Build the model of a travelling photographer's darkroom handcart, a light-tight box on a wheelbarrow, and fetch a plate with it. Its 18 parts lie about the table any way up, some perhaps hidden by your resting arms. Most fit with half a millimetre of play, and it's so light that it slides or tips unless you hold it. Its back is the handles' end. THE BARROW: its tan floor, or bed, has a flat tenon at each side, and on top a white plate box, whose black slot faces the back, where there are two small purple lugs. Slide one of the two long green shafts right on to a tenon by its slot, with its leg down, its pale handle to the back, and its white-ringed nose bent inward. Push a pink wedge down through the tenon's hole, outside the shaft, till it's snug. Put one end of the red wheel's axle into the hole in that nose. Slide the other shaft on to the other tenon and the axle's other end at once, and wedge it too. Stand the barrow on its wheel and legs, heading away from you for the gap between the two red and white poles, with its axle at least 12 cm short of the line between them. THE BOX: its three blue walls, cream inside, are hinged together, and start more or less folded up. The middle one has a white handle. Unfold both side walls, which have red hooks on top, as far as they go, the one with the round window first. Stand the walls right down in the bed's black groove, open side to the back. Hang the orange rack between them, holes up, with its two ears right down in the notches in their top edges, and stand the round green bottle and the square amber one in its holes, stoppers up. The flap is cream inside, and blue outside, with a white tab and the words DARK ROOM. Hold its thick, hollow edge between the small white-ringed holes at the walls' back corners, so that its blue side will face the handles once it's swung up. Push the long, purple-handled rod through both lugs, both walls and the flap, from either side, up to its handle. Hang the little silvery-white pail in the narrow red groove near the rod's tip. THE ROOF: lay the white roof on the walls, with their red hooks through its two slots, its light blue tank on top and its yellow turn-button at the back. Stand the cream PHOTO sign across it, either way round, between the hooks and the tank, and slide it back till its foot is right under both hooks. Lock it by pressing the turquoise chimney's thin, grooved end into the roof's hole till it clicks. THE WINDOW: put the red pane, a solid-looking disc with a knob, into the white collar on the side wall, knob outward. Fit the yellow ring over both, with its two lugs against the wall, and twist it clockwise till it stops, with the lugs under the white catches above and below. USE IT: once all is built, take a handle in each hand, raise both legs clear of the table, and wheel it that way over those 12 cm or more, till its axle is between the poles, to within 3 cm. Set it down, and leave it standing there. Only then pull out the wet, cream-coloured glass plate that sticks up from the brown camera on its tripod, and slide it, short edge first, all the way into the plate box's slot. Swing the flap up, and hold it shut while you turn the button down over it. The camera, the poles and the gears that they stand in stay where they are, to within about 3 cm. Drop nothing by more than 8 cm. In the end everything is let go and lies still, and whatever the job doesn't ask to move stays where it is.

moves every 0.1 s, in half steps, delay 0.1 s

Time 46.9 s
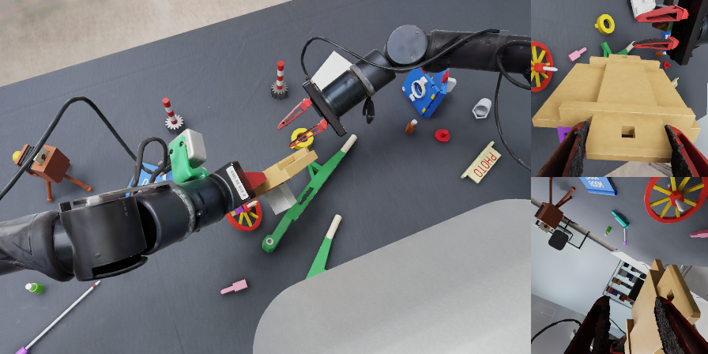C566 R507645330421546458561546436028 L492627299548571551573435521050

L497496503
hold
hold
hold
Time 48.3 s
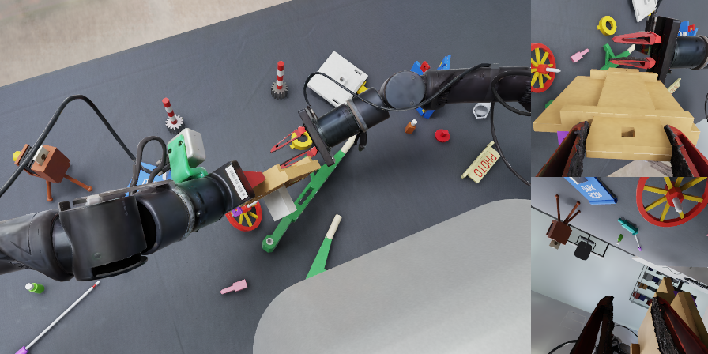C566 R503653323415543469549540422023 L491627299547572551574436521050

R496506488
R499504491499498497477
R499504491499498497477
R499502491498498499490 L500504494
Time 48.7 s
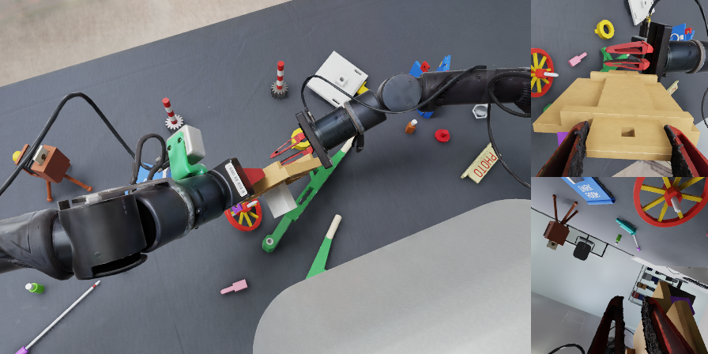C566 R502654322416543468550539423005 L491626301547571553574436520050

L501504492
L501504492
L500502494
L499502497
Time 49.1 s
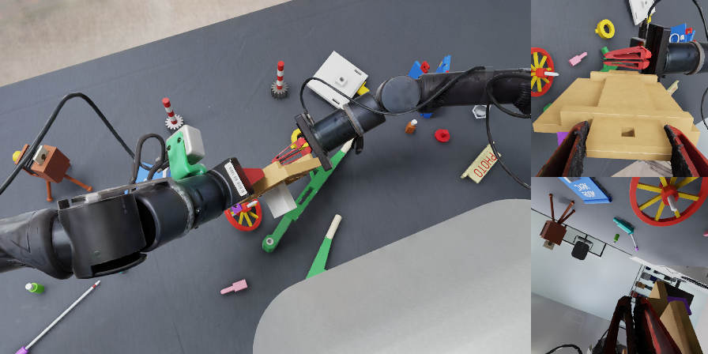C566 R502654321416543467550539423000 L491627300547571552574436520050

hold
hold
hold
R499498502500500500528
R499500502500500500528
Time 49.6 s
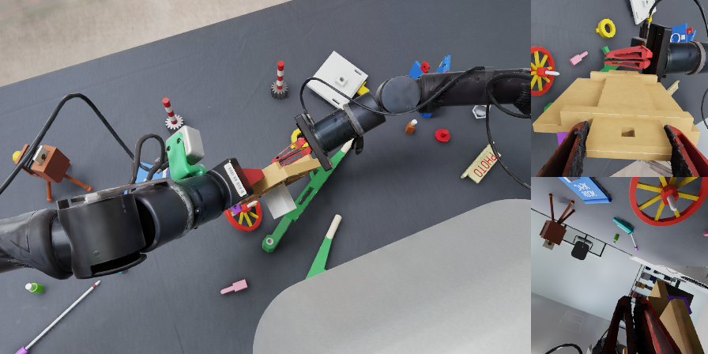C566 R502654321416543467550539423004 L491627300547571552574436521050

R500500500500500500520
L498498506
L498498506
L498498506
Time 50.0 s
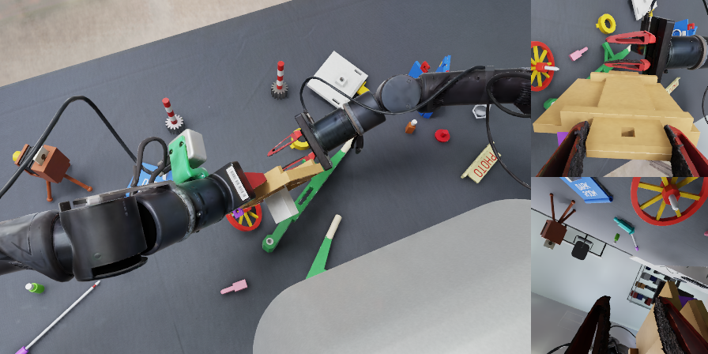C566 R502654321416543467550539423027 L492627299548572551574436521050

L498498506
R517492505 L499498504
R535482510
R547474517
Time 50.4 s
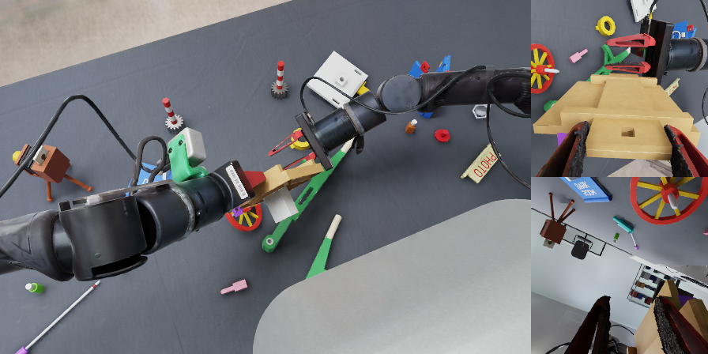C566 R503654321416543466551538423028 L491627300547571552574436520050

R553474524
R541476521
R529482518 L501500496
R515488510 L504500495
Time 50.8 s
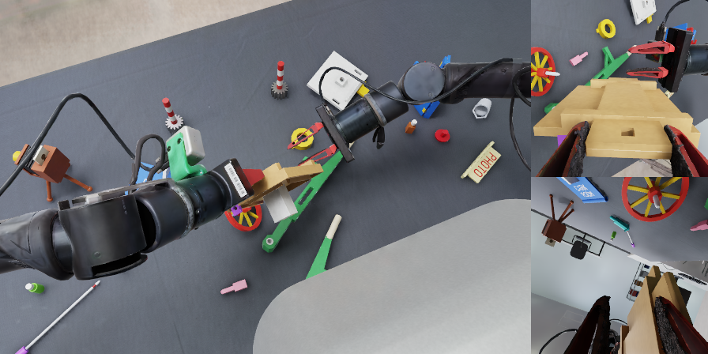C566 R511651323417543466551537423028 L491627300547571552574436520050

R506492507 L503500497
R502494505 L503502497
R500494504 L503502497
R500494504
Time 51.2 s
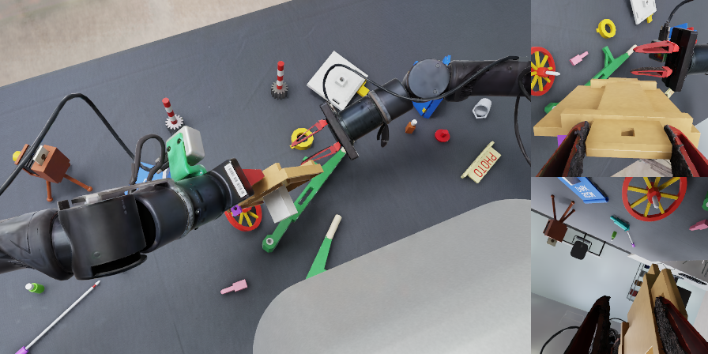C566 R512650324417544466551537422028 L491627300547571552574436521050

R500494504
R501496503
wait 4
R510490528506498491500 L486500514500494494490
R521480556509498482500 L469500529500486489490
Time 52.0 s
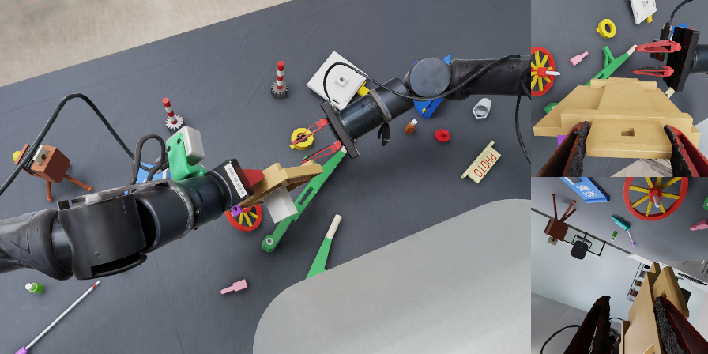C566 R513649324417544465552537423028 L491627300548571552574435521050

R512450576514498482500 L466484547507484483490
R503430572513496484500 L472468558515484478490
R476430549511492489500 L488468545515490478490
R456438530507488492500 L497480529511494483490
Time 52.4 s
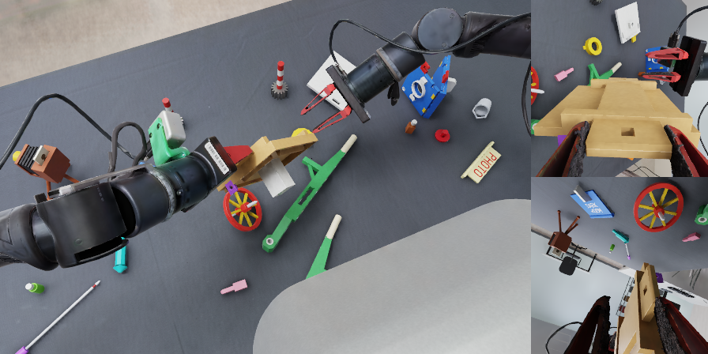C566 R516640337424556467558536428028 L487623308551561560563426522050

R454478512504488491500 L499490513506498490490
R460510503499492491500 L498498506
R477516499498496495500 L497500503
R490512498 L497498503
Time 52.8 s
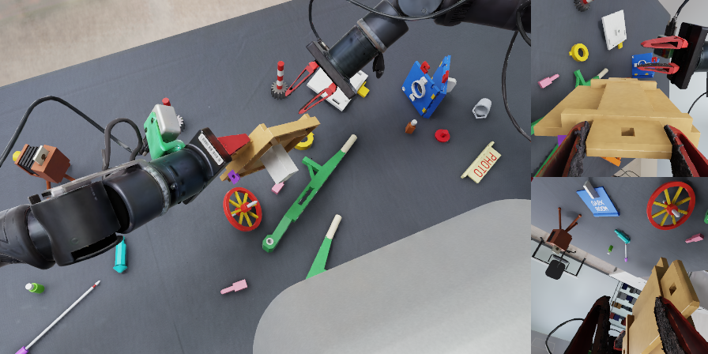C566 R509634340429561464565536433028 L487621311554556563558421521050

R496506499 L497498503
R499506502
R499506502
R498504499
hold
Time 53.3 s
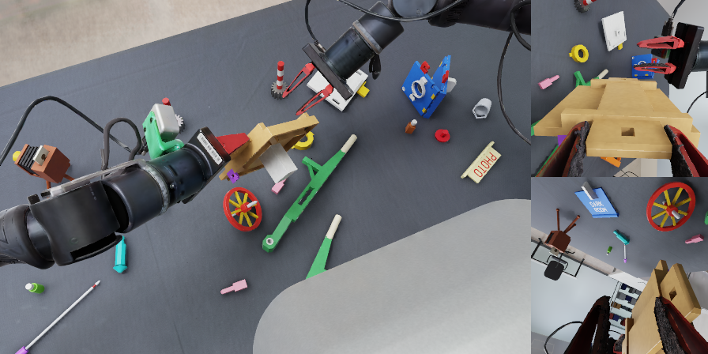C566 R509635340430561464565535433028 L487621311554556563558421521050

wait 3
R502512486493508497500
R502524468485516494500
R503536454483518493500
R505540455483520493500
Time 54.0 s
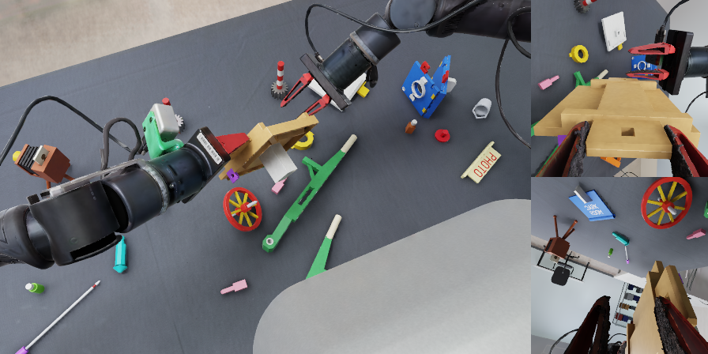C566 R508638337429561464562529427028 L487621311554556563558421520050

R499538454485512494495
R491536458489504496495 L499496504
R489524470 L499496504
R489516478 L499496504
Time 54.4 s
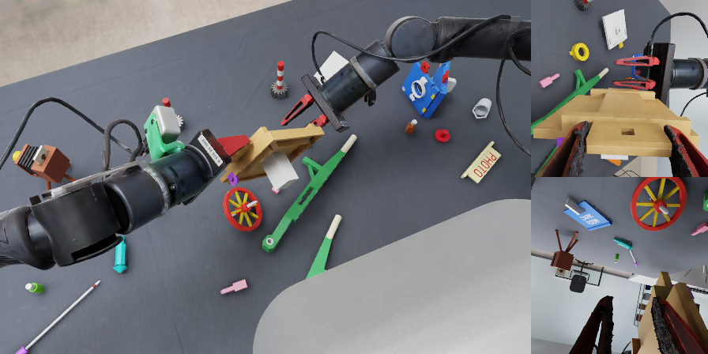C566 R507644332427561468553520417024 L487622310554556563558421521050

R493508484 L499496502
R494504487
R497504490500498500477
R497502490500498500477
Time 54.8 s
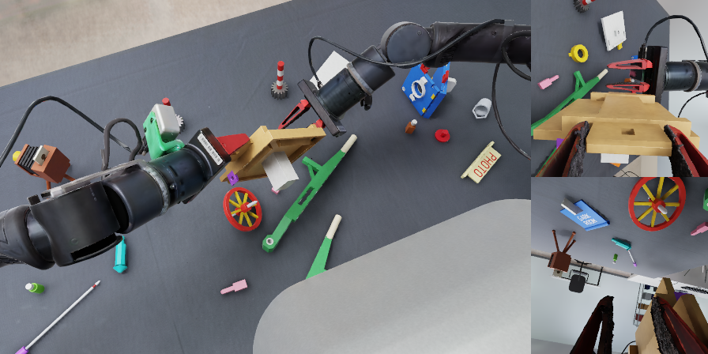C566 R506646330428561468553520418017 L487621311554555564558421520050

R499500493500500500490 L501504496
R500498496 L502506494
L502506494
L501504496
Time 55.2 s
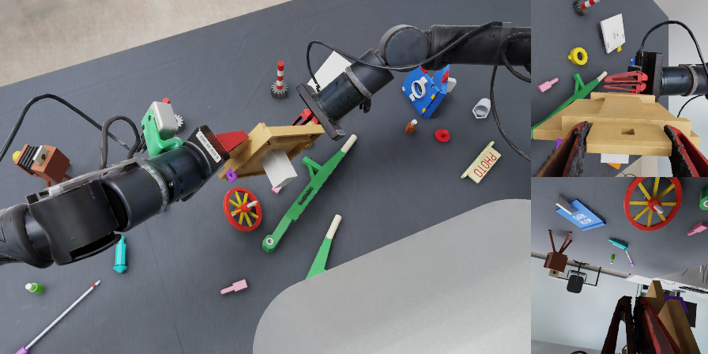C566 R506646329428561467554519418000 L487620311553555564558421520050

L501504496
L501504498
hold
hold
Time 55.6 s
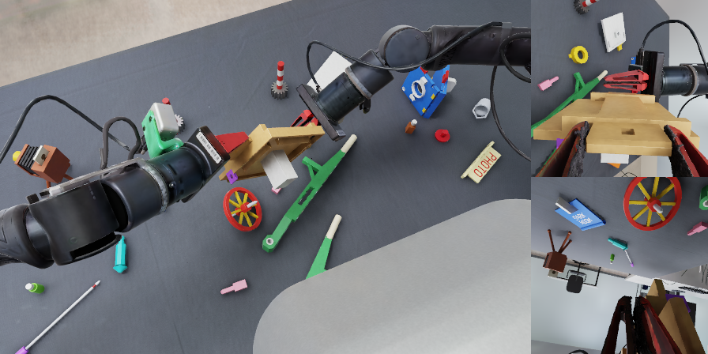C566 R506646328428561467554519418000 L487621311554555564558421520050

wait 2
R499500502500500500528
R499500502500500500528
R500500500500500500520
L496498505
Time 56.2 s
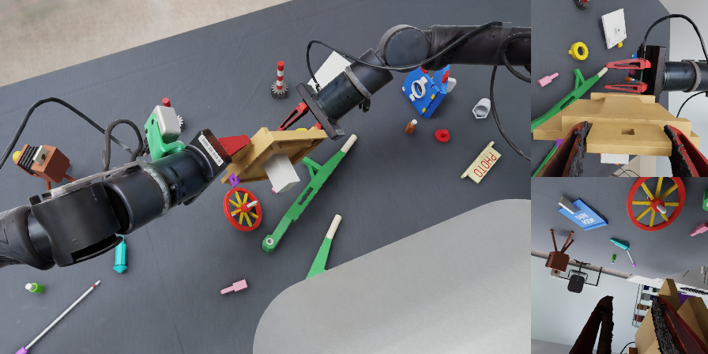C566 R506646329428561468554520418025 L488621310555556563557421521050

L496498505
L496498505
L496498505
R517490507 L497498503
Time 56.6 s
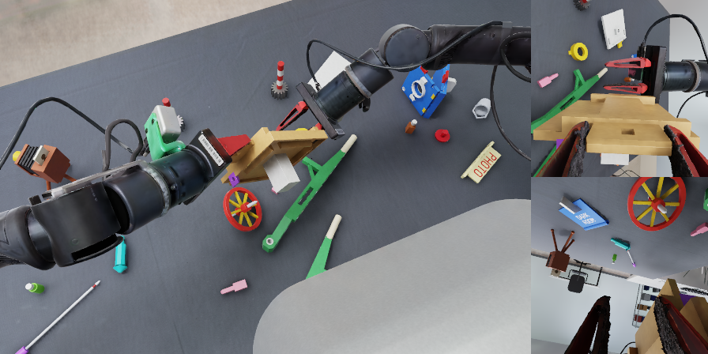C566 R506646329428561468554521418028 L488621310554556563557421520050

R532478513 L497498503
R543468522
R543462526
R534468522
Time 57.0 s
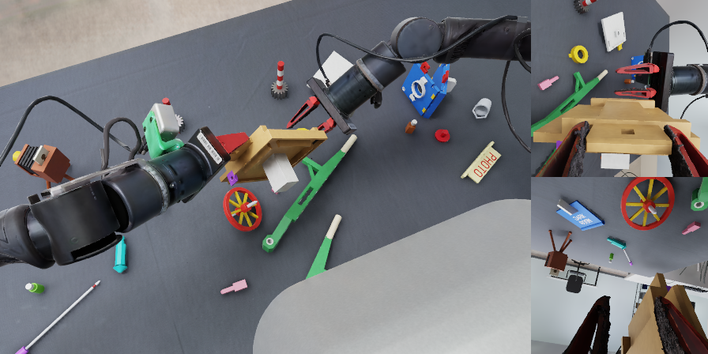C566 R511643330429561466555518418028 L487621311554555564558421520050

R523476518 L504500495
R513486512 L506500496
R505492509 L506500496
R502496505 L503500497
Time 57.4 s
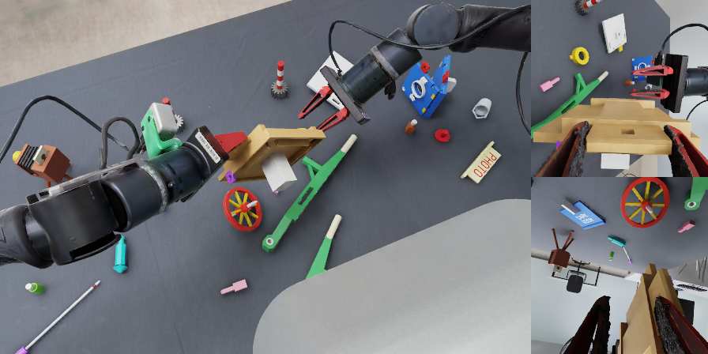C566 R515640332429561466554518418028 L486621311553555564558421520050

R500496504 L503500497
R500496506 L503500497
R500496506
R500496504
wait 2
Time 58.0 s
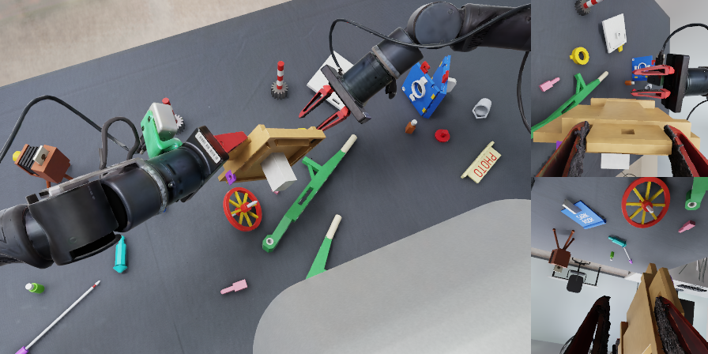C566 R516639333428561467554519418028 L486621311553555564558421520050

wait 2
R508486480492504510500 L501480487500498506490
R518470462485508520500 L499458476501498513490
R531470450480512529500 L505438472508500516490
R535476445476516533500 L511432472513500516490
R531486456479514526500 L515450478511502509490
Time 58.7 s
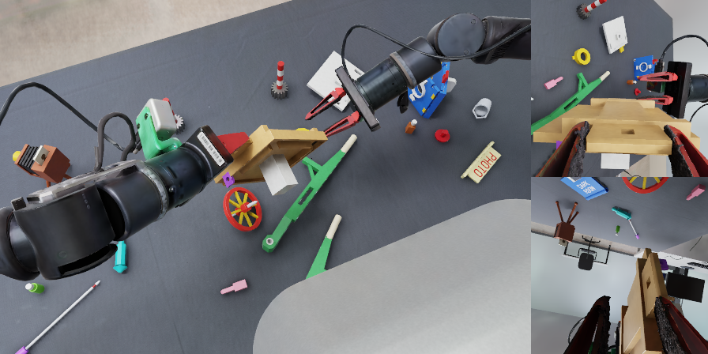C566 R518631325417545466546520414028 L487613307549558565563425520050

R520490471484512517500 L519468486510504502490
R509496489492506510500 L511488494505502498490
R503502493 L505496498
R501504498
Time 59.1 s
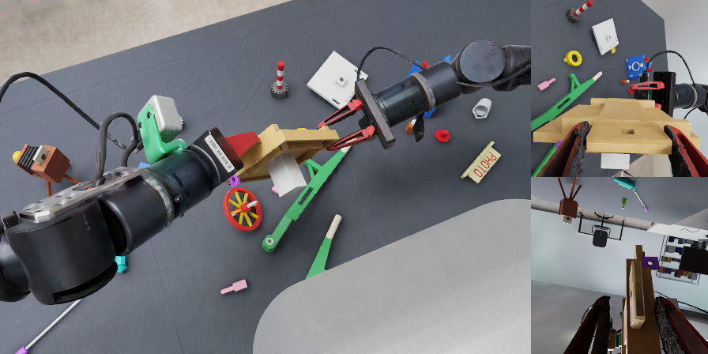C566 R521629320411532468539517410028 L490607304549556567565425515050

hold
hold
L499500504
hold
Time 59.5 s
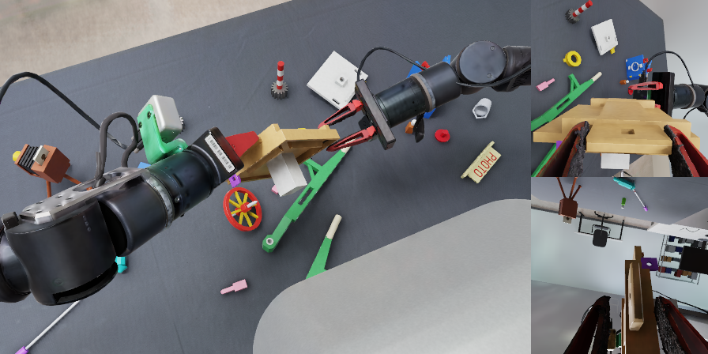C566 R521629320411532468539517409028 L490607304549555567565425514050

hold
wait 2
R480508492
R460514482501500498500
R450514475501498498495
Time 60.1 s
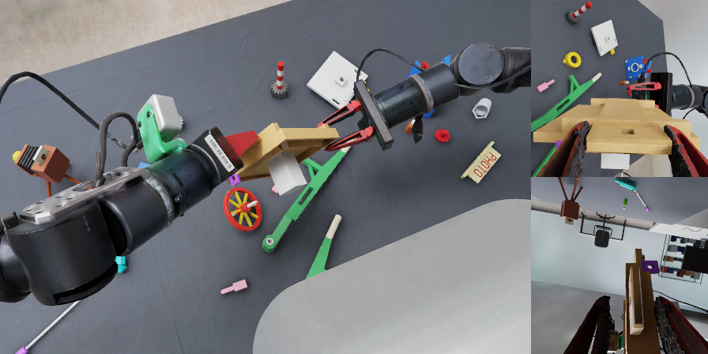C566 R519630321410532469537516409028 L490607304549555568565425514050

R448512473500496500495
R463510481
R476506484
R489502491
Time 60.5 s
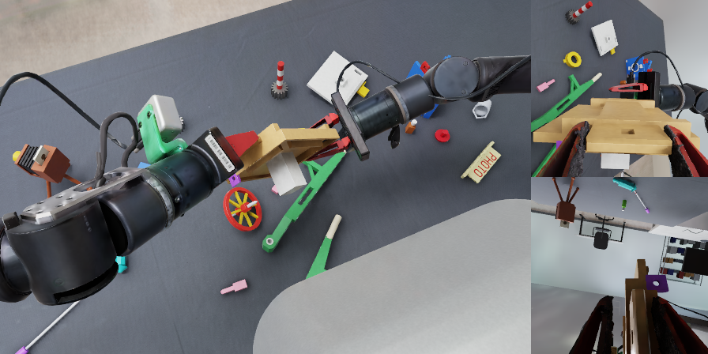C566 R512633317411533468538516409024 L490607304549555568565425514050

R493500495
R497500497500500500477
R497500497500500500477
R497498497502500501490
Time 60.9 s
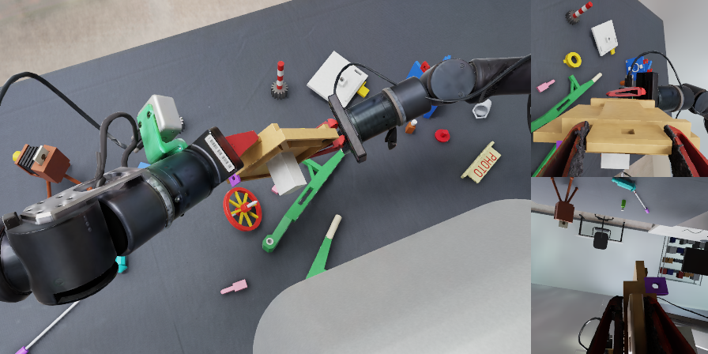C566 R511633317411533468538516409009 L490607304549555568565425514050

R496498499500500500493
R498498499500500500493
R498498499500500500493
hold
hold
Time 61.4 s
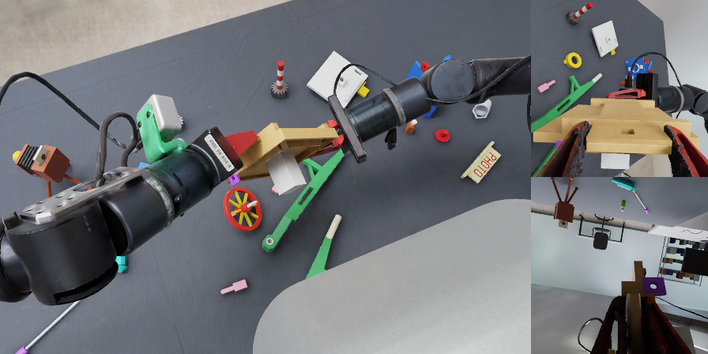C566 R511633316411533468538516409008 L490607304549555568565425514050

hold
hold
L500500500500500500514
L500500500500500500514
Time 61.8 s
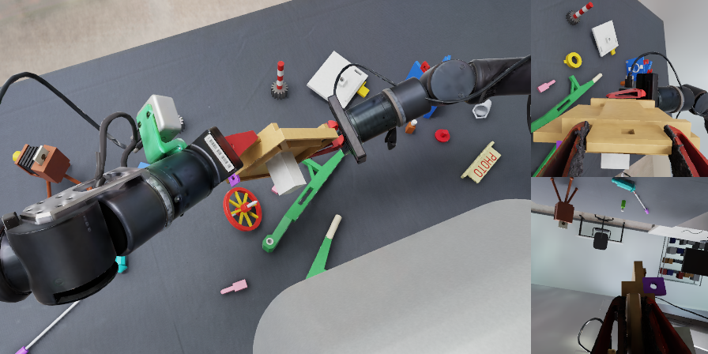C566 R511633316411533468538516409008 L490607304549555568565425515050

L501500498500500500512
hold
L497500503
hold
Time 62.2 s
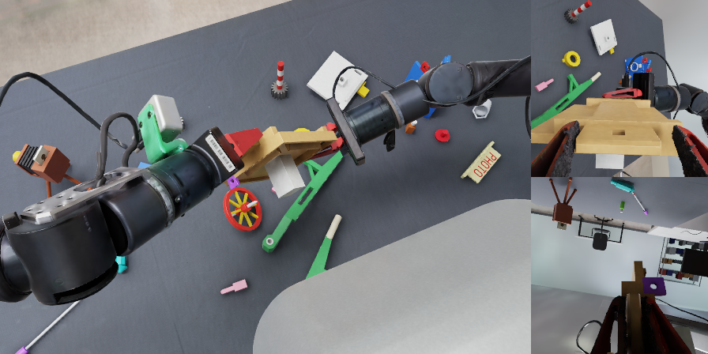C566 R511634316411533468539515409008 L490607304549555568564425514063

hold
L489490485
L477478471
L468468461502504505500
L465466458503506510500
L475480466509518525500
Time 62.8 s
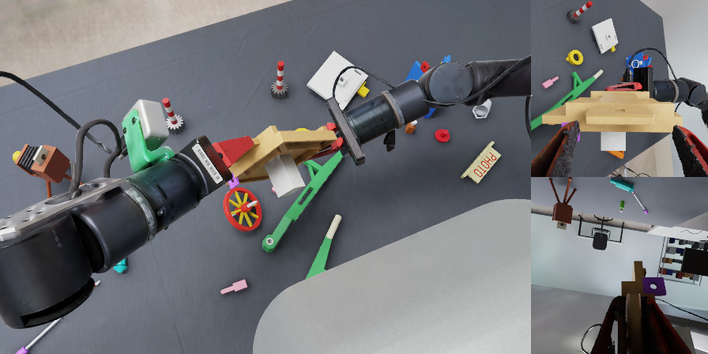C566 R511634316411533468539515409008 L487603299549556567567427512063

L486492475514532540500
R503484540503512503493 L497506481515542547500
R508466581504524506493 L503514488518548552500
R515450614504534510493 L504524495518550552495
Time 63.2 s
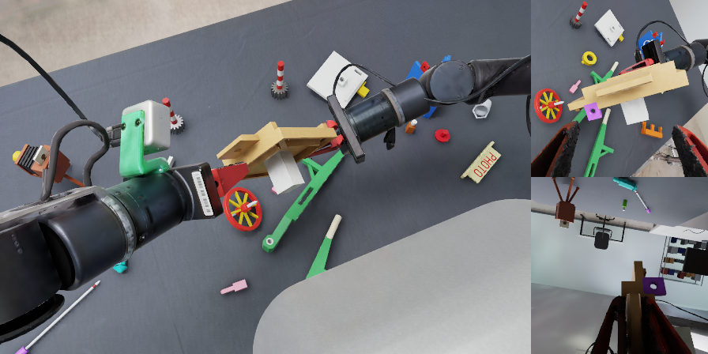C566 R511632319410532471536516408008 L485602293548563561585450484063

R522448627504540510493 L505530498517552550495
R523486583485528500493 L503536503515552547495
R520524536468516494493 L501540509517554548500
R511570489446510485493 L501550518517554548500
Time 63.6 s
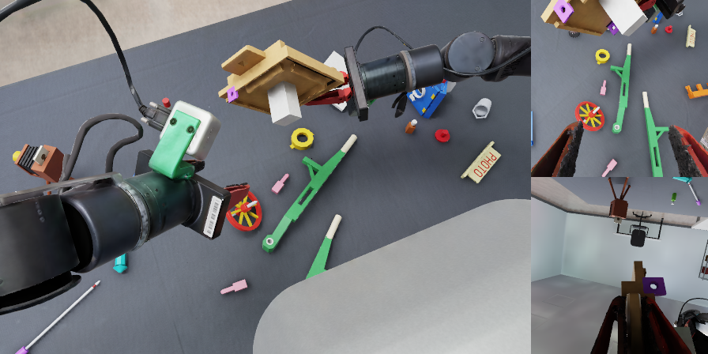C566 R514626338405528489515512402008 L485607293544572554583490445057

R505598461430506476493 L501556524516554545500
R499610454427506473493 L503564529516556545500
R496608457427508473493 L502568533518556546500
R492600451428508475493 L505572535519556544495
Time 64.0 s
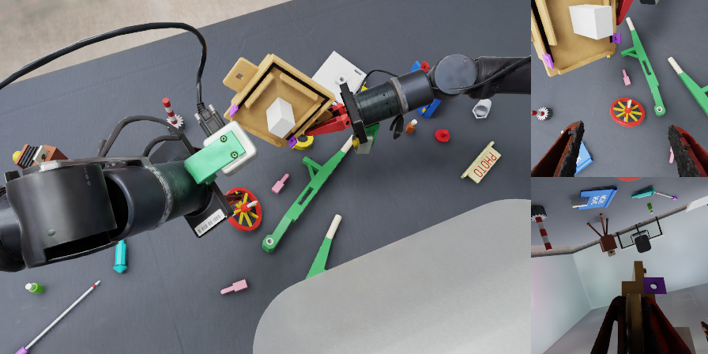C566 R515643331409536480505462408008 L484617299538579548551526418057

R487594441426506475493 L509574536519556544495
R471576428438496482493 L512576535519556544500
R455558424452488489493 L516576535517558544500
R453536436471484497493 L520570532516554541500
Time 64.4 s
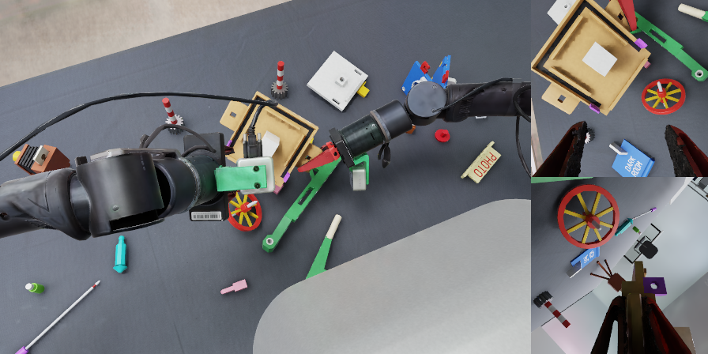C566 R513659321414537465494424435008 L485630307530583547500549413053

R456522448488480504493 L522562531515550538500
R474510472497488503493 L520548519510538530500
R488506487 L516534513507526520500
R498504495 L509518506503512510500
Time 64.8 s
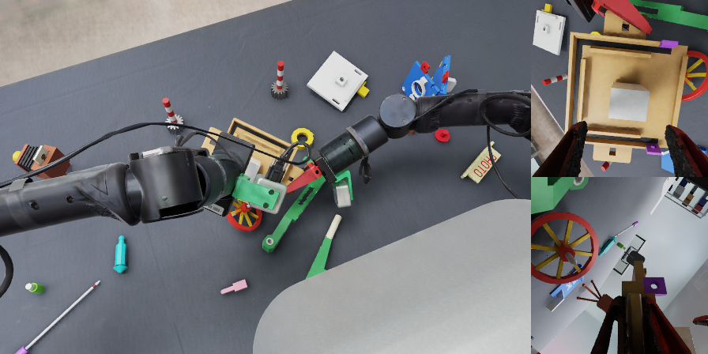C566 R506663313418533454500419442008 L488640312524585547461553425053

R501504498 L502510501
R503504499 L498506499
R503504499 L498506499
R501504498 L498506499
L501504498
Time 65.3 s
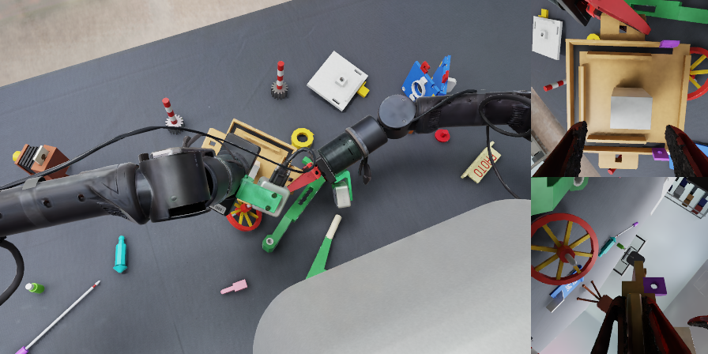C566 R506663313418533454500419442008 L489641313523585547457553427053

hold
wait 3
L503514508
L507528514501502498500
L512540518
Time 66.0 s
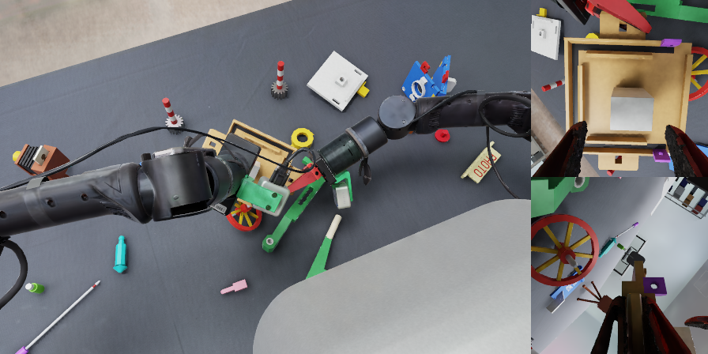C566 R506663313418533454500419442008 L489642313523585547457552426053

L511542520
L514536519501500498494
L514530514501500498494
L511520509
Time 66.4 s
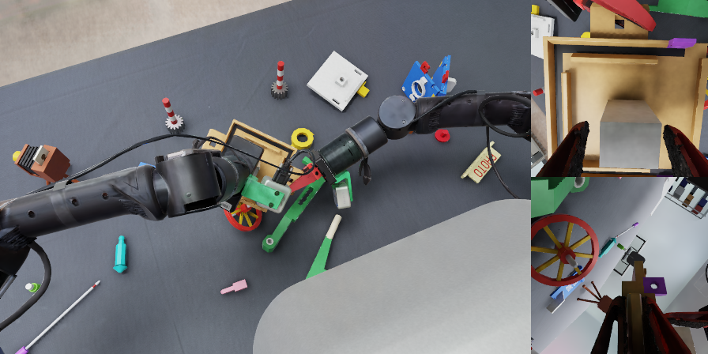C566 R506663313418533454500419442008 L490651317523585547457552426049

L508512507
L504502506
hold
L502498501501500498460
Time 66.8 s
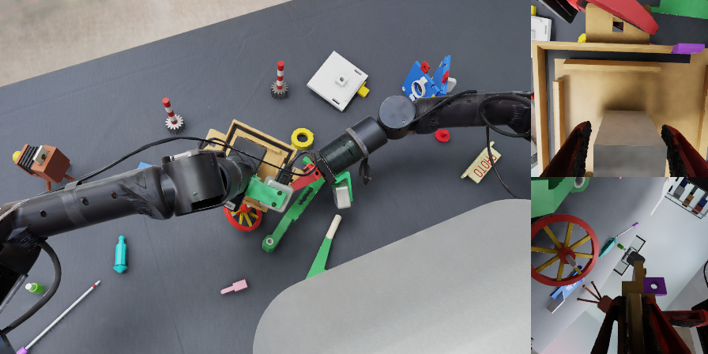C566 R506663313418533454500419442008 L491653318523585547457552426047

L502498501501500498460
L502498501501500498467
L502498501501500498469
L502498501503500499469
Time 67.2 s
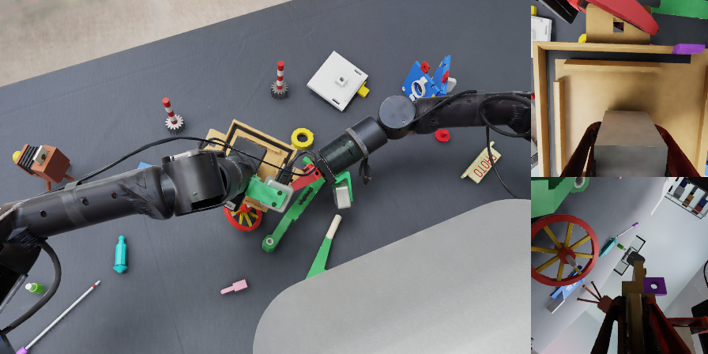C566 R506663313418533454500419442008 L491653318523585547457552426032

L502498501503502499469
hold
hold
hold
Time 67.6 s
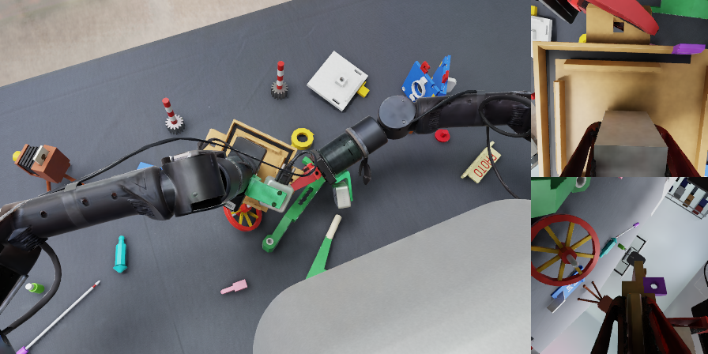C566 R506663313418534454500419442008 L491653318523585547457553427032

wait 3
R500500500500500500514
R500500500500500500514
R500500500500500500510
L496500500
L496500500
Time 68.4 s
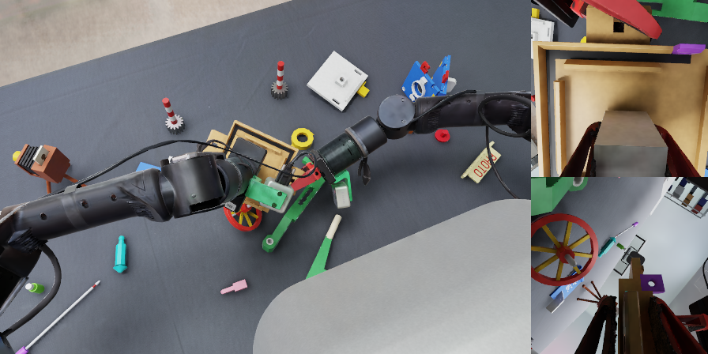C566 R506663313418533454500418442020 L491654318525584548458554427032

hold
hold
R521492513
R542484525
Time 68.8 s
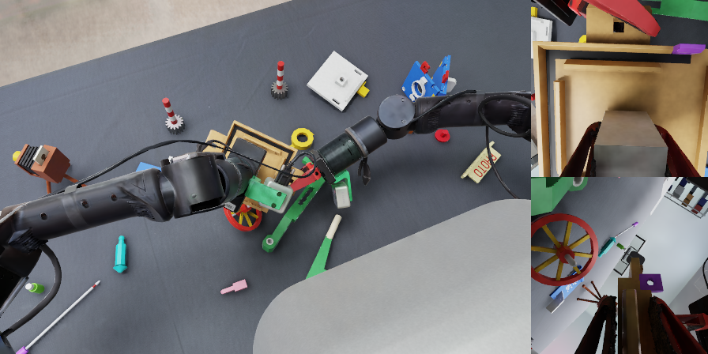C566 R506663313418533453500418442020 L491654318524585547458553427032

R557482534507498503500
R565484533513494505500
R562496512532482517505
R555508492549470528505
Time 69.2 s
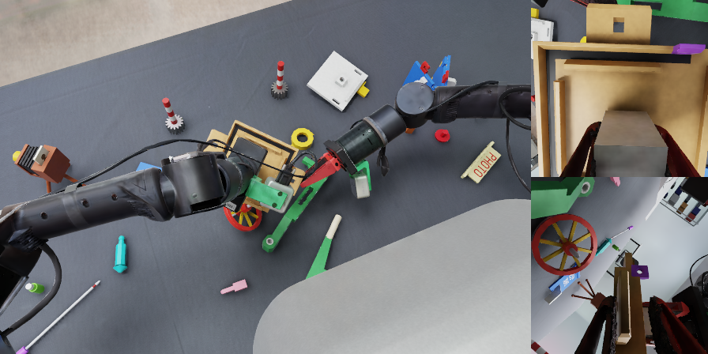C566 R514660315419533451505421439020 L491654318525585547458553427032

R545510475553464534507
R535504471555462540505
R526498467554462541506
R519494469554464543500
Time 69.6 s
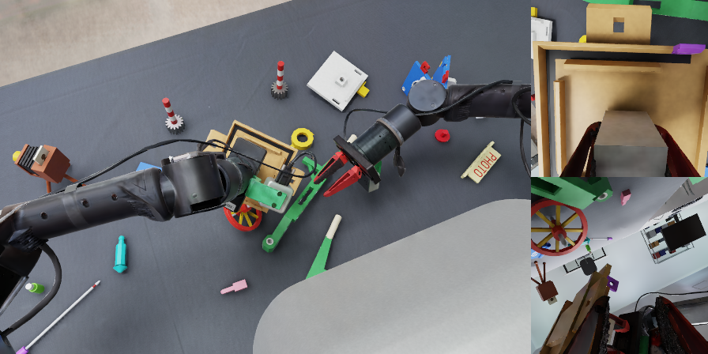C566 R523660312424533444545464418029 L491654318524585547457553427032

R513490468553464545506
R511486468553464545500
R505486467554462548505
R501486466553462550500
